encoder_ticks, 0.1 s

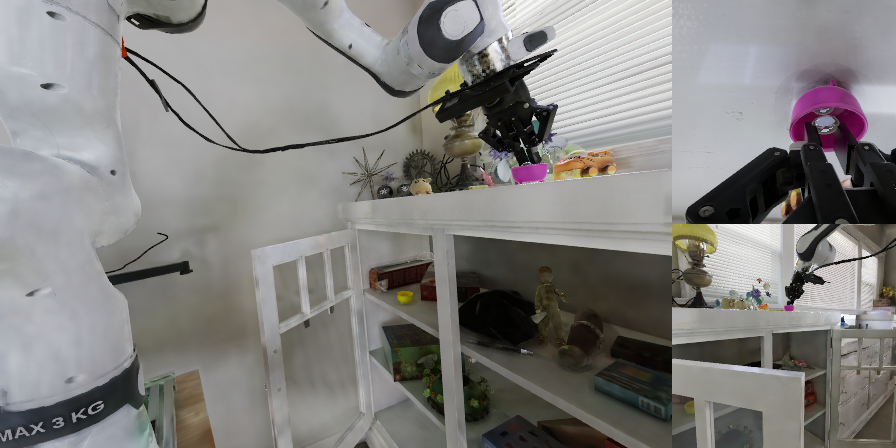R joints -17 9 3 -105 3 143 -9, 702 -176 47, 48 -9 -88, 14 99 -3, 18. Camera 108 -422 -7, 52 85 -7, 85 -53 -9
1851,2146,2080,857,2087,3674,1949,18

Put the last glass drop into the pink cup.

1847,2139,2084,843,2112,3698,1942,0
